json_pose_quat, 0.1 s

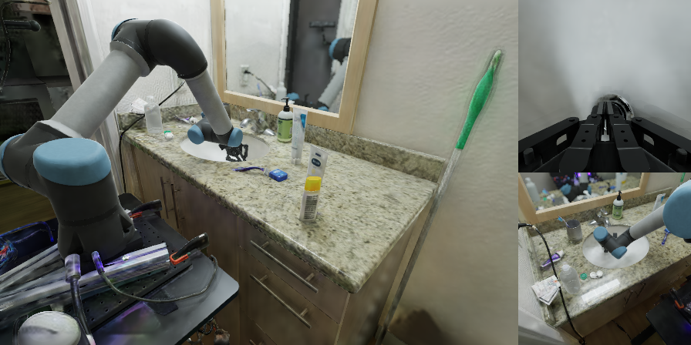R 680 215 -131, 35 -41 -84, -72 46 -52, 3. Camera -92 -575 375, 66 60 -45, 68 -73 3
{"arm": {"position": [0.680, 0.215, -0.131], "rotation": [0.062, -0.444, 0.851, -0.275], "gripper": 0.003}}

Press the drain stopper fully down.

{"arm": {"position": [0.658, 0.225, -0.108], "rotation": [0.062, -0.444, 0.851, -0.274]}}
